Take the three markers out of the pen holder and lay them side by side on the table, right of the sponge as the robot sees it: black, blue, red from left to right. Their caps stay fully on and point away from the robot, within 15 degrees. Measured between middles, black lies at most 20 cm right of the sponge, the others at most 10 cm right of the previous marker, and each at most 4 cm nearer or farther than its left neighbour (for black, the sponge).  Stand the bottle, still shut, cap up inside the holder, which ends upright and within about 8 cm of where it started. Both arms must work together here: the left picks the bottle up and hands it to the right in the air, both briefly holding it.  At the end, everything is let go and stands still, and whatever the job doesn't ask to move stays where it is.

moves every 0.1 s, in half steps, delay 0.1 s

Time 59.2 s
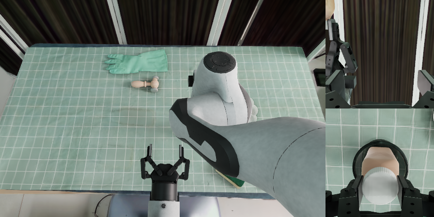C566 R531677318500600500600500502037e553550221 L501663292504500600400500504085e457551219

R500504500 L497504498
R502504501
R502504501
R501504498
R501504498500500500531
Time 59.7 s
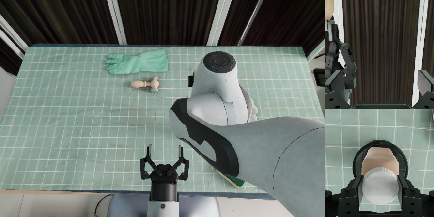C566 R531677318500600500600500502037e553550221 L501663291503500600400500503085e457551219

R501502498500500500531
R501490498500500500531
R500476500500500500523
R500444497500500500514
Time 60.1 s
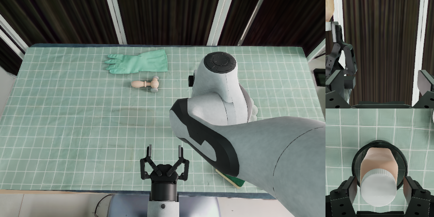C566 R531676318500600500600500502062e553550219 L501663291503500600400500503085e457551219

R501424496498500499506
R499414494
R498418496
R500444497
